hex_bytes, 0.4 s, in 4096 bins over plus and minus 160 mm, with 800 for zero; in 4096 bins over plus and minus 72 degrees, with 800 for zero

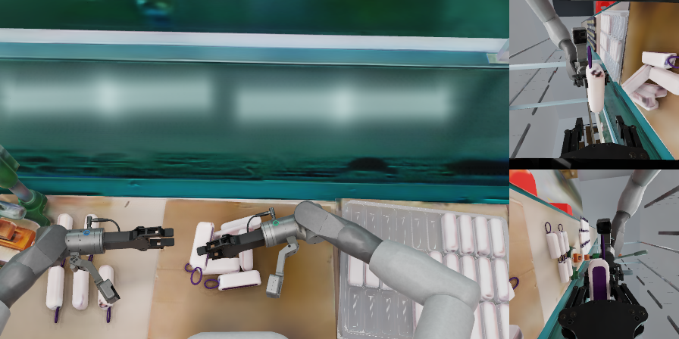R -103 997 295, -96 7 -25, -8 -100 2, 28. L -182 992 330, 99 12 10, -11 99 -3, 54. Camera 1197, 1 89 45, 100 -1 0

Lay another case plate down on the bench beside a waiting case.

8018538257A680F7EFFFF7EF7DB86F81E8088093F8
